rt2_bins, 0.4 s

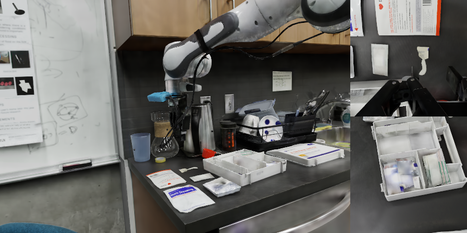R 639 313 136, 0 1 -100, 100 4 0, 45. Camera -125 646 317, 92 -38 -12, -39 -92 -6

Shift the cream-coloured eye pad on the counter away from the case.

0 129 128 127 128 128 128 125
